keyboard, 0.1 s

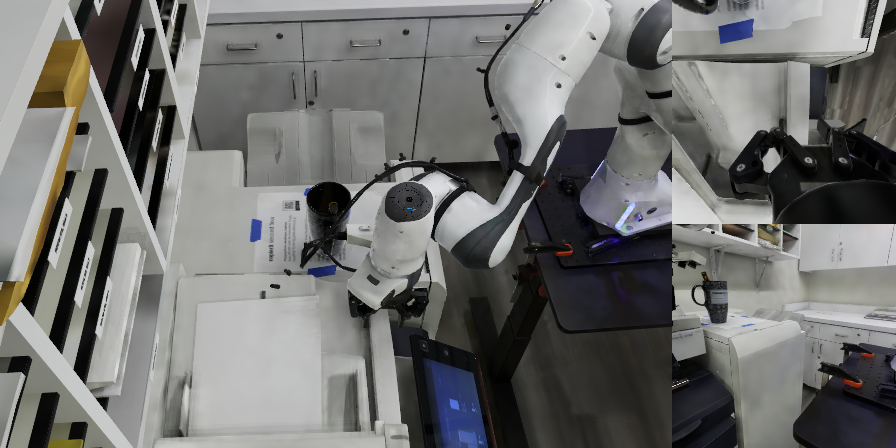R 90 1024 578, -5 100 -1, 100 5 3, 62. Camera 1055, 0 78 62, 100 0 0

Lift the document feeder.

-
